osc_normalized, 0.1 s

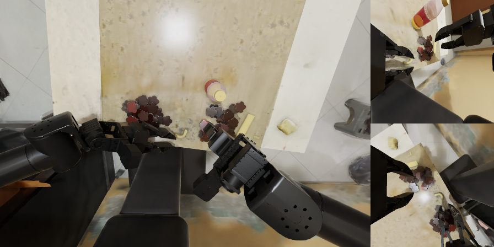R 244 -204 125, -6 4 -100, 60 80 -1, 51. L 198 -56 87, -29 -79 -54, -94 35 0, 25. Camera 460 -101 695, -31 -1 -95, 2 -100 0

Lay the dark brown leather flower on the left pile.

[0.000, 0.000, 0.000, 0.000, 0.000, 0.000, -0.11, 0.007, 0.003, 0.010, 0.000, 0.000, 0.000, 0.45]
